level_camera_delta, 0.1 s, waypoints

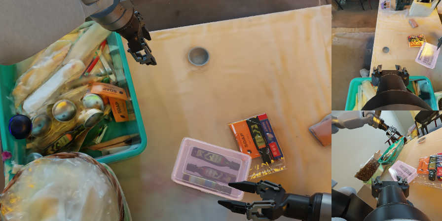R 130 894 171, -91 34 24, 41 67 62, 73. L -33 842 490, 33 94 11, 21 4 -98, 65. Camera 975, 0 93 38, 100 0 0

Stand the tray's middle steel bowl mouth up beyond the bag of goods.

R510480500499500501501 L410490460497557526499
